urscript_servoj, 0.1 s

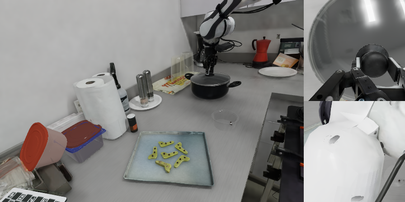R joints -35 41 3 -87 -3 129 -18, 600 -377 152, -1 0 -100, 20 98 0, 47. Camera 251 594 488, 60 -66 -45, -77 -62 -13
servoj([-0.6032, 0.7125, 0.0502, -1.5268, -0.0488, 2.2588, -0.3189])
rq_move(118)

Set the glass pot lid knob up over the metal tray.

servoj([-0.5903, 0.6244, 0.0588, -1.5831, -0.0511, 2.2253, -0.2967])
rq_move(237)
